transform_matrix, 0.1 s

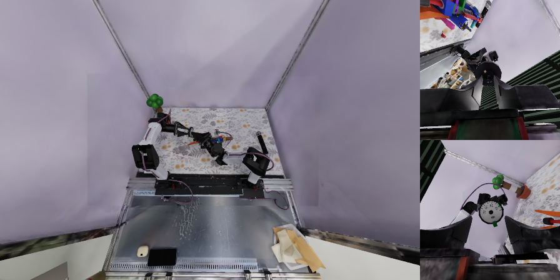R 271 100 273, 78 57 25, 36 -8 -93, 87. L 298 153 269, 10 -94 -31, 66 -17 73, 28. Camera -175 -4 972, 50 0 -87, 1 -100 0
right matrix: 0.513 0.361 0.779 0.271 -0.815 -0.081 0.574 0.100 0.271 -0.929 0.253 0.273; gripper: 0.087
left matrix: 0.743 0.661 0.105 0.298 0.284 -0.170 -0.944 0.153 -0.606 0.731 -0.314 0.269; gripper: 0.028

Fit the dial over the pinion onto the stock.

right matrix: 0.529 0.356 0.770 0.280 -0.794 -0.114 0.598 0.110 0.301 -0.927 0.222 0.268; gripper: 0.088
left matrix: 0.743 0.661 0.106 0.298 0.285 -0.169 -0.944 0.153 -0.606 0.731 -0.314 0.269; gripper: 0.000
